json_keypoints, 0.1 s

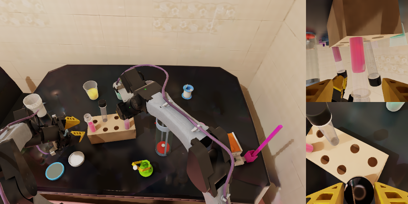R 398 107 172, 34 45 -83, 67 -73 -12, 30. L 330 286 133, 56 -70 -45, 80 60 7, 51. Camera -61 -31 788, 64 4 -77, 7 -100 0
{"right": {"points": [357.6, 52.6, 270.9, 381.4, 124.8, 174.8, 414.7, 88.7, 168.6]}, "left": {"points": [262.4, 369.5, 187.1, 358.1, 307.1, 135.9, 301.1, 264.6, 130.8]}}

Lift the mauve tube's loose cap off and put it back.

{"right": {"points": [357.6, 52.6, 270.8, 391.3, 114.0, 173.0, 404.8, 99.4, 170.5]}, "left": {"points": [266.2, 368.1, 185.5, 359.7, 301.6, 135.2, 301.8, 259.1, 135.0]}}
